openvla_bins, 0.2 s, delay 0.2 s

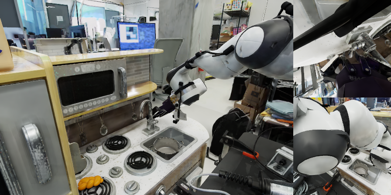R 20 116 939, -75 54 38, -54 -16 -83, 45. Camera 489, 0 -94 -35

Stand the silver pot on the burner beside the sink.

148 114 118 128 129 128 114
